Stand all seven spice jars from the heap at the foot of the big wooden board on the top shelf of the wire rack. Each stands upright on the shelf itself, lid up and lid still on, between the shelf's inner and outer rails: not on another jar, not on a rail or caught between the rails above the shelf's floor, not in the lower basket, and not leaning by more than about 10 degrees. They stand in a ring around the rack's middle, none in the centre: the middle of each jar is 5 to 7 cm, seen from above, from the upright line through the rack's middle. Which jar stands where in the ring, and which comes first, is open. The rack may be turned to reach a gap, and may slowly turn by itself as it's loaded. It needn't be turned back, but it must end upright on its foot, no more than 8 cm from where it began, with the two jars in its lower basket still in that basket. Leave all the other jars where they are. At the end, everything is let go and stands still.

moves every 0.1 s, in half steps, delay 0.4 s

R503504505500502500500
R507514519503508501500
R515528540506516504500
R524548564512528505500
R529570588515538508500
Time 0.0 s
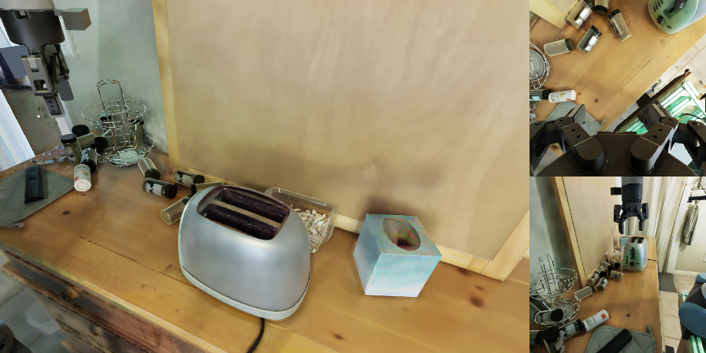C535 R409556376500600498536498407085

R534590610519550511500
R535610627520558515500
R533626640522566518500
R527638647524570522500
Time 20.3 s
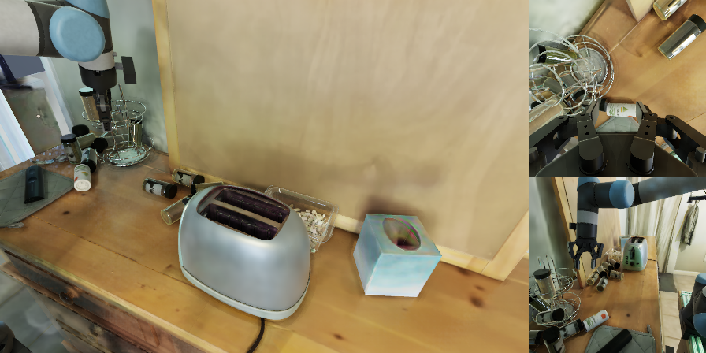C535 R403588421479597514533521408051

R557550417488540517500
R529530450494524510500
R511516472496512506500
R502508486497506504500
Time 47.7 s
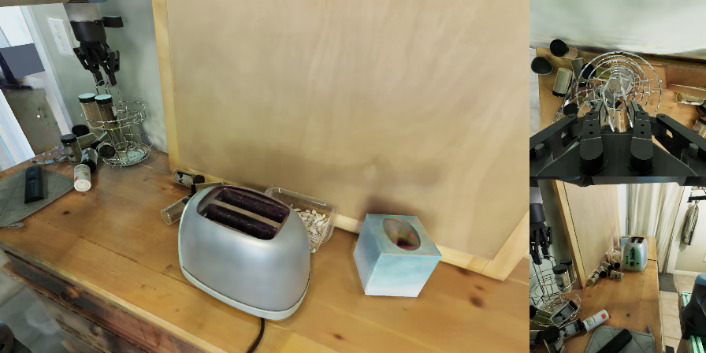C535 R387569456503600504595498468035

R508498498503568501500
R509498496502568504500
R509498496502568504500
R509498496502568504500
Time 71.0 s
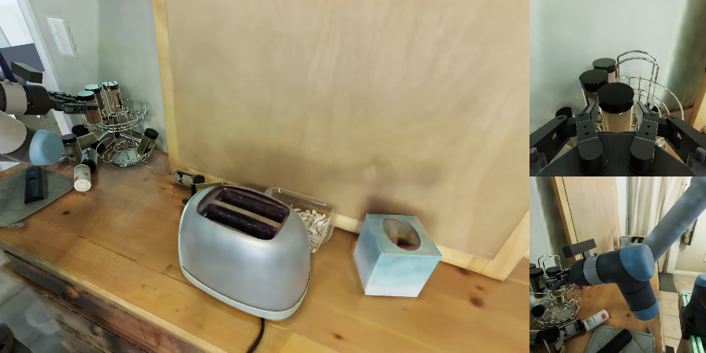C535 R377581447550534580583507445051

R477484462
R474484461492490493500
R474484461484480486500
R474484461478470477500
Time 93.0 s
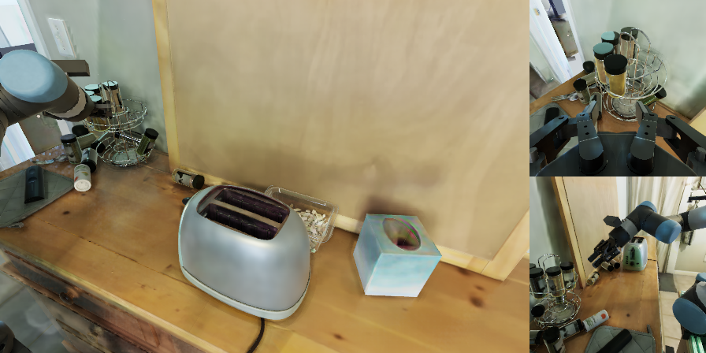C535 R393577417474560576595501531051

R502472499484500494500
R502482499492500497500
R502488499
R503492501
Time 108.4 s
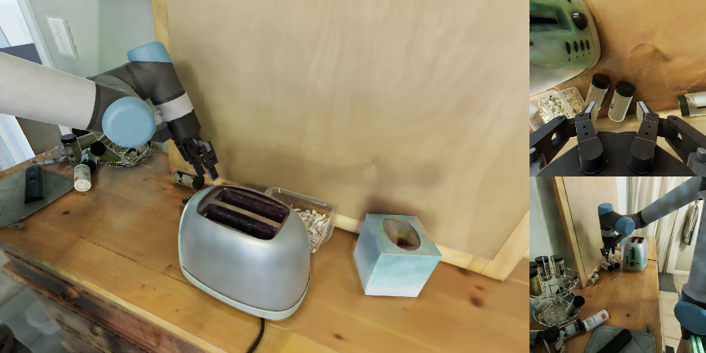C535 R470604393535594494432530567053

hold
hold
hold
R505506506500502500495
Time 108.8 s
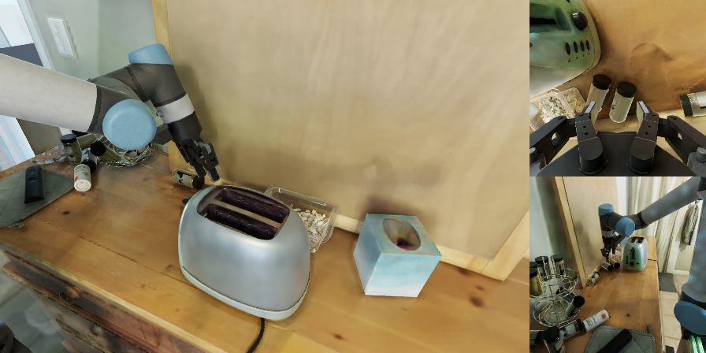C535 R471604393535593493433530568053

R510514511500508500495
R516522514502512499495
R519524517502514499490
R523526520504516498500
R523526520504516498500
R519520517504512498500
R518518518504510498504
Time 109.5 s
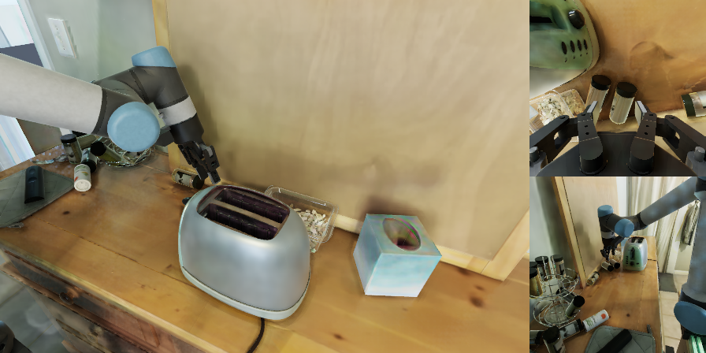C535 R472606393535594492435530570049

R517518516502510499506
R517516516502510499506
R516516514502510499506
R514514515501510497500
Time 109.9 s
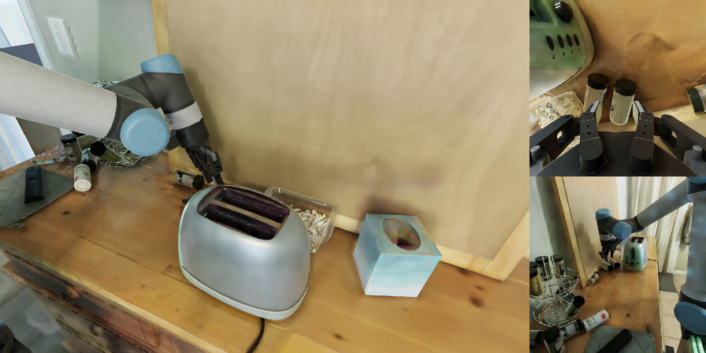C535 R474610395534594491440529574043

R514512515501508497500
R513512514501508497500
R511510514502506499500
R511510513502506499500
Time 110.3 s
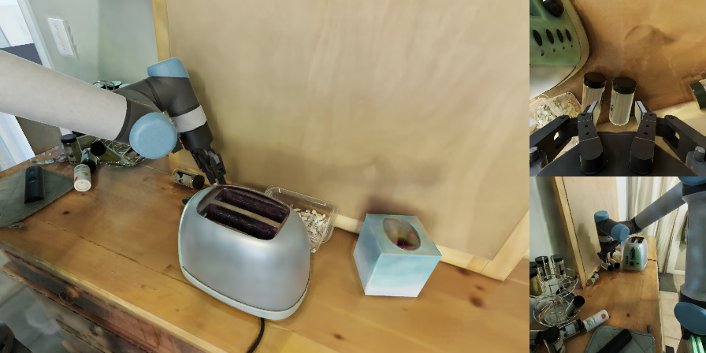C535 R476613397534594490443528577049

R511508513502506499500
R510506511502506499500
R510506511
R509504509502504499500
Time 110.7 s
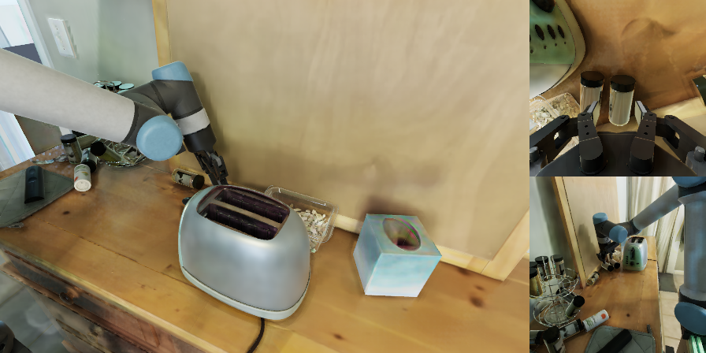C535 R477614398534593489446529579049

R507504510
R506502508501504497500
R506502508
R506502508
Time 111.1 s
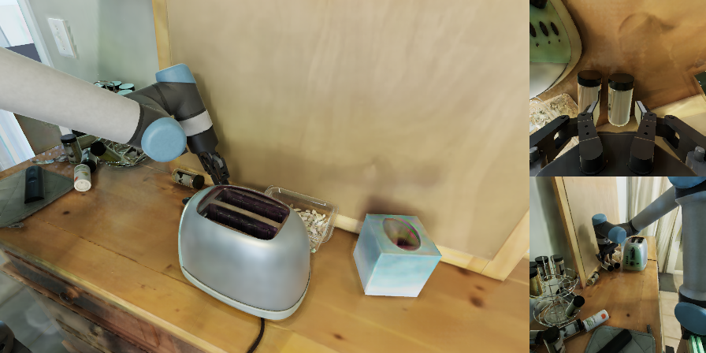C535 R478616398534594489448528581049

R506502508502502499500
R506502508
R506502508502502499500
R506502508
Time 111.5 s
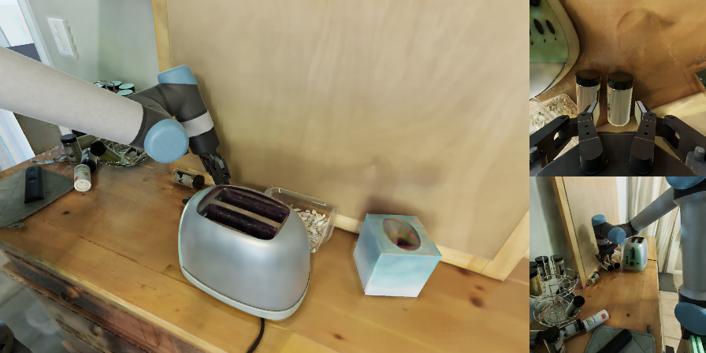C535 R479617399534593489449528581049

R506502508502504499500
R506502508
R506502508
R506500508
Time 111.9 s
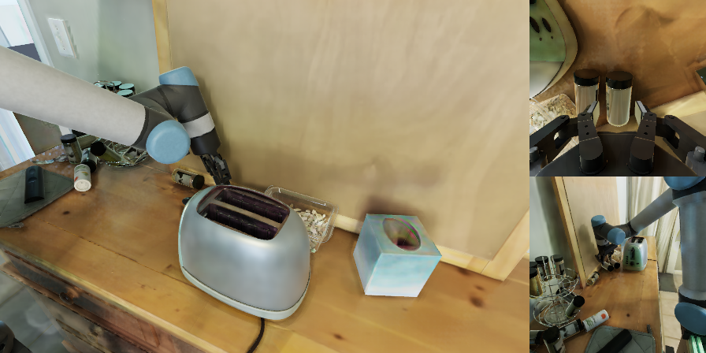C535 R479617399534593489450528582049

R505500506
R503498505
R503496505
R503496505
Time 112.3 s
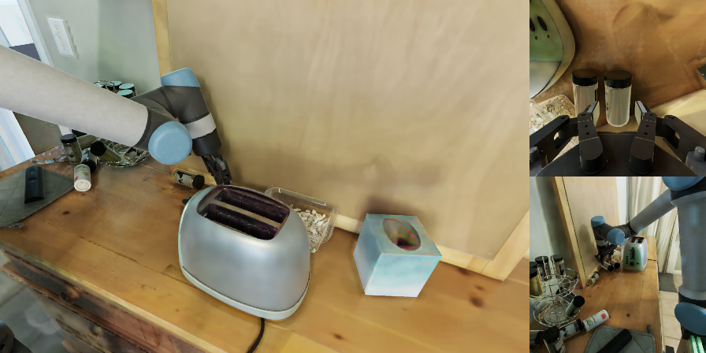C535 R480618400533594489451528583049

R502496504
R502496504
R502498504
R501498502
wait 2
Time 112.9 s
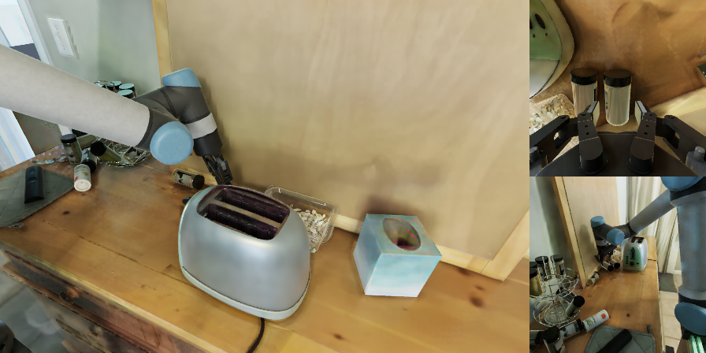C535 R480618400534593489451528583049

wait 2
R499506498
R500512496
R502518495
R501524493
R502528490
R502530490
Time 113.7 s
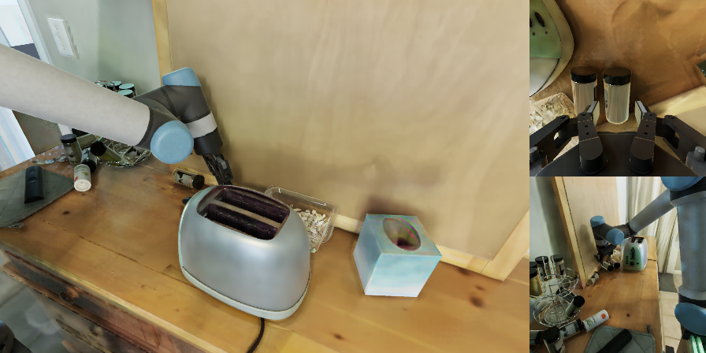C535 R481618401534593489451528583049

R502530490
R502530490
R501530488
R501530488
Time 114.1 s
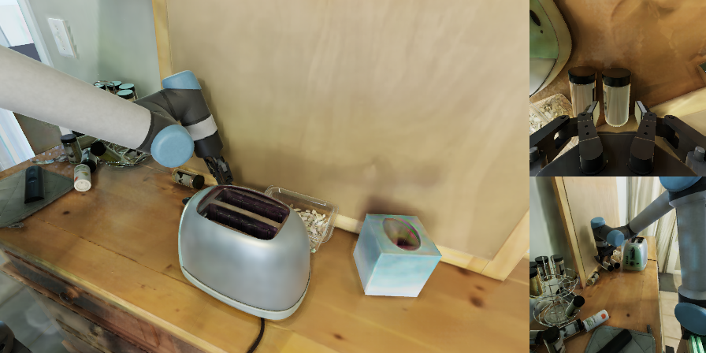C535 R481620401534593489451528583049

R501528488
R502528490
R502526490
R502524490
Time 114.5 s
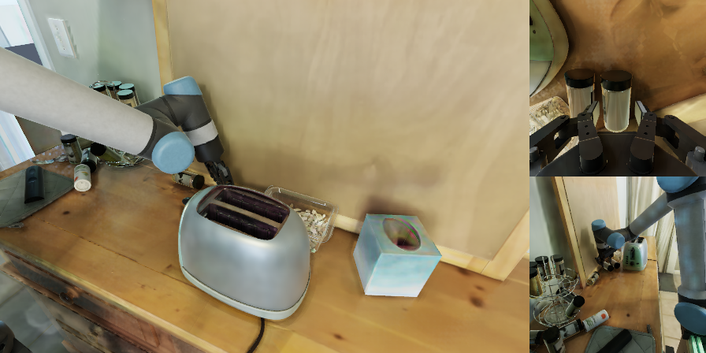C535 R481623400534593489451528583049

R500522491
R500520491
R498518492
R499514494
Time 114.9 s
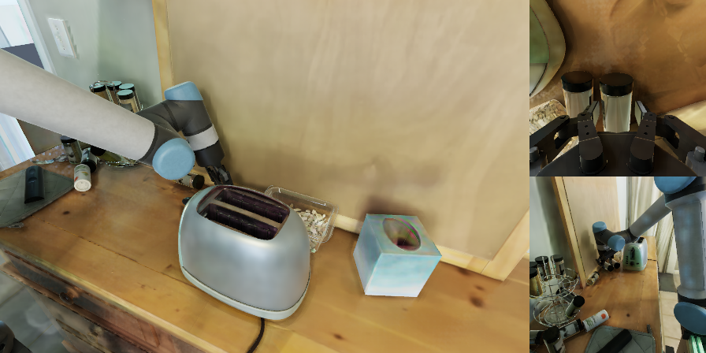C535 R482626399534593489451528583049

R499512494500502500460
R499508494500502500460
R499508494500502500460
R499506494
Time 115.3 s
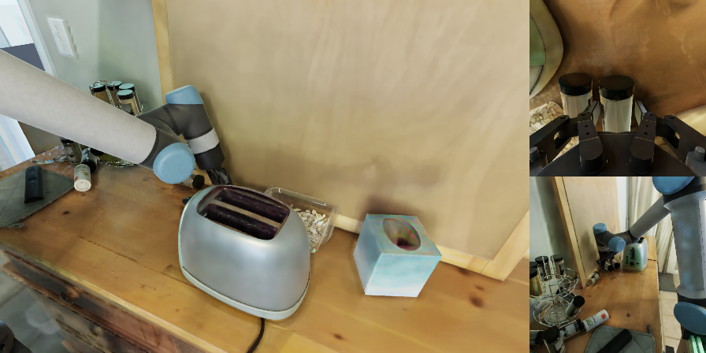C535 R482627399534593489451528583049

R497506495498500501460
R497506495499500503460
R497506495499500503460
R498506496
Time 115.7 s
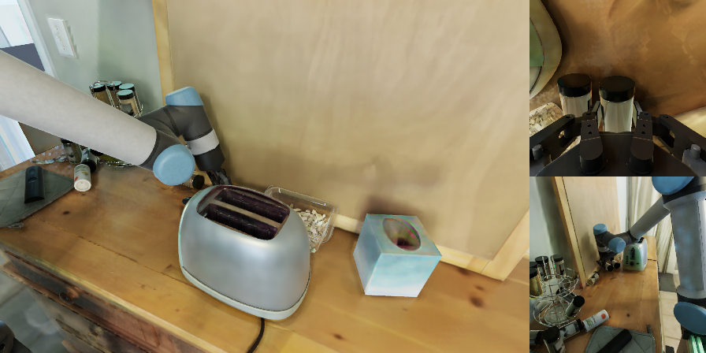C535 R482628399535593489452528583040

R498506496
R498506496
R498506496
R498506496
R498506496
R498506496
R498506496
R496494497
R494482501
R493472504
R493460508
R493452512
R495456512
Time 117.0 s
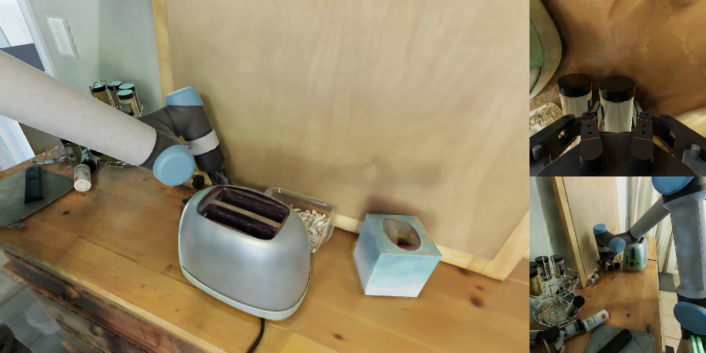C535 R482628398534593489452527583040

R494452510506498499490
R495450507513496498490
R495446507517494498490
R494450505517494498490
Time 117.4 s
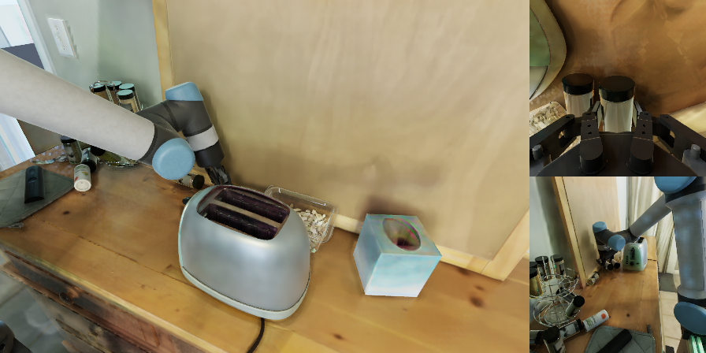C535 R481625399533594489452527583040

R494452501529490499490
R493454499538486500490
R493454495547484501490
R492452493554480501490
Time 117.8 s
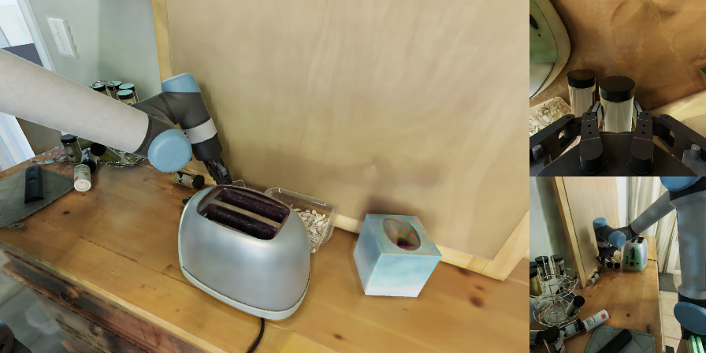C535 R480619400534594493450524584040

R491450491556480501490
R491450491558478501490
R494460492531446490490
R496470495506414475490
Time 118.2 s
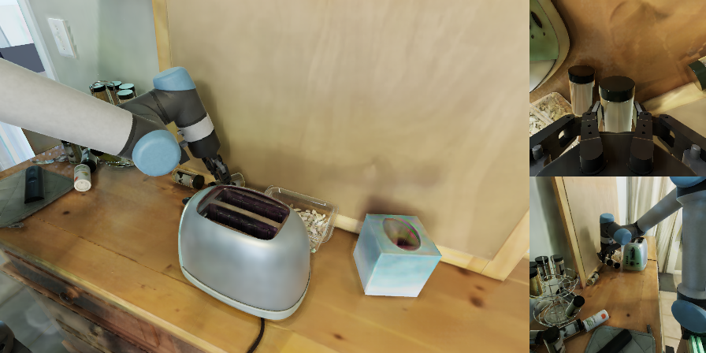C535 R480615400533594507447512584040

R498480496481386460490
R499486498464366449490
R499490498456356441490
R500492500452352439490
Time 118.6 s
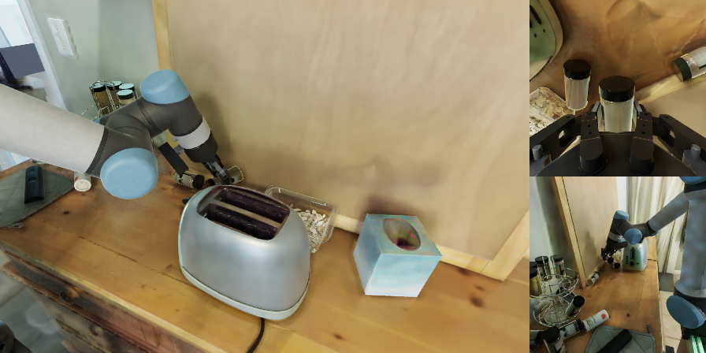C535 R479610398530590532434495575040

R500494500450350438490
R500494500450350438490
R500494500450348438490
R500494500450348438490
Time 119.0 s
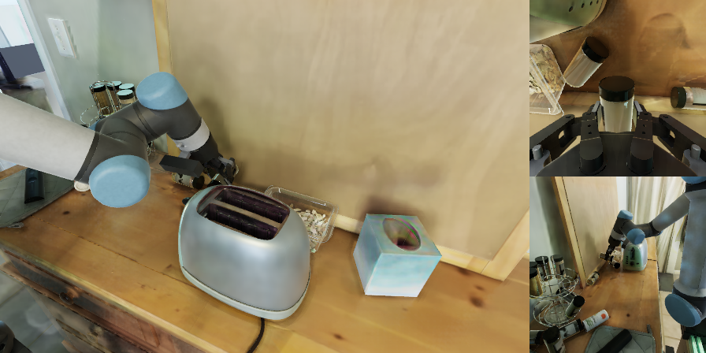C535 R479609398530589536408517535040

R500494500449348436490
R500494500449346436490
R500494500449346436490
R500494500447346437490
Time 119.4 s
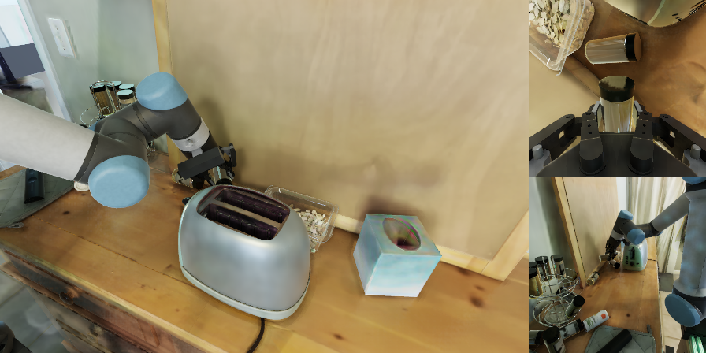C535 R479609398530588536414541471040

R500494500460382450490
R499494498472418465490
R500494500483450479490
R500494500492474488490
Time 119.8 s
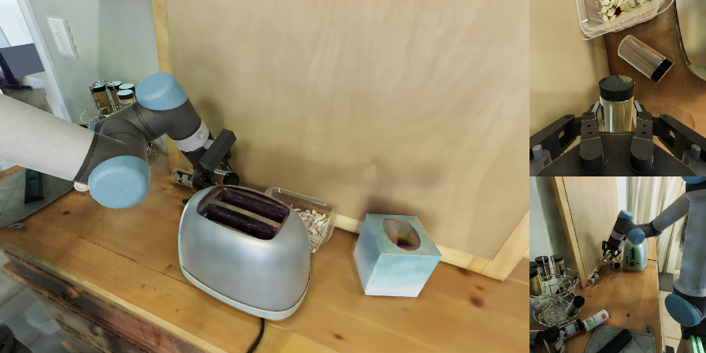C535 R479609398530588536468545416040

R500494500496488493490
R500494500498494496490
R500494500
R500496500
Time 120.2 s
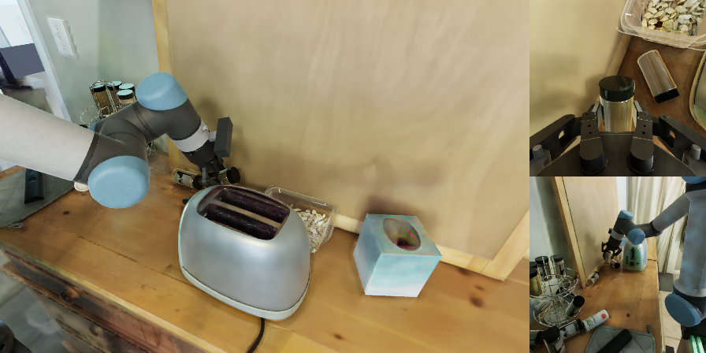C535 R479609398530588536504536407040

hold
hold
hold
hold
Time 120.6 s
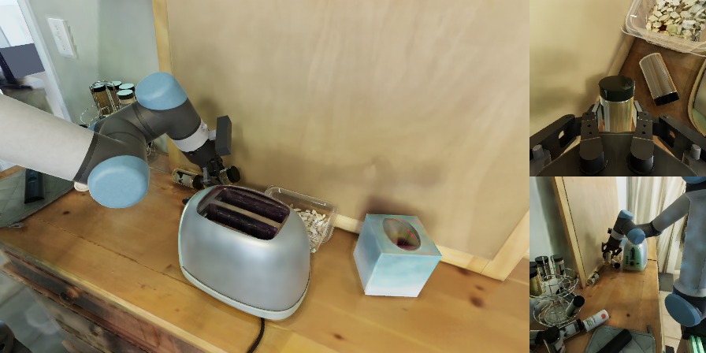C535 R479609398530588536507536407040

hold
R492496506502498499490
R473484522502486495490
R443464543505468487490
R406444568508448476490
R366422590509428464490
R328404604513410454490
R293390610515396444490
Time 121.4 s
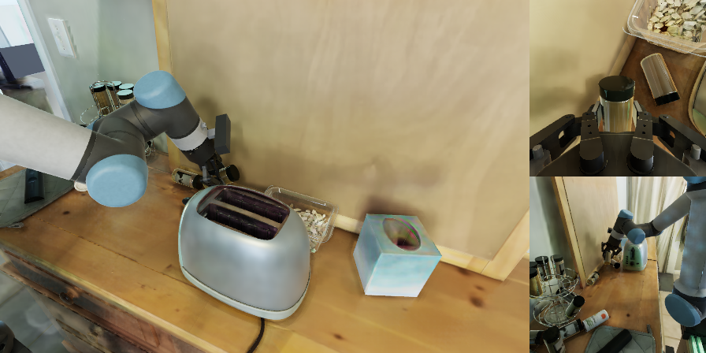C535 R477607399530588537510536407040

R330412585513416454490
R310408581515412448490
R294406571517408443490
R269402566520402437490
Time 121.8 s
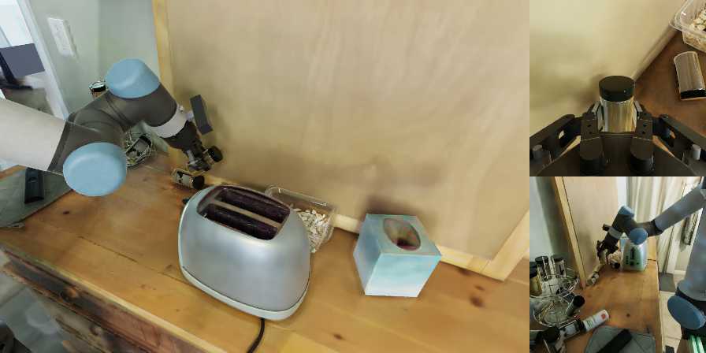C535 R461597410530581550543536417040

R314422548516420450490
R307424538518420447490
R312430525518424447490
R315434517518428447490
